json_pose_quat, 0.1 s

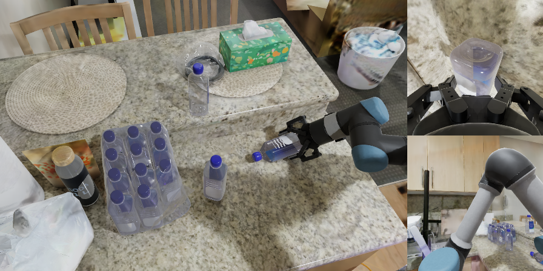R 612 -147 43, 50 44 -75, -87 18 -47, 70. Camera 262 420 857, 52 -35 -78, -57 -82 0
{"arm": {"position": [0.612, -0.147, 0.043], "rotation": [0.356, -0.639, 0.682, -0.009], "gripper": 0.070}}

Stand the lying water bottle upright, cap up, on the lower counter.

{"arm": {"position": [0.614, -0.139, 0.038], "rotation": [0.287, -0.643, 0.710, -0.013], "gripper": 0.085}}
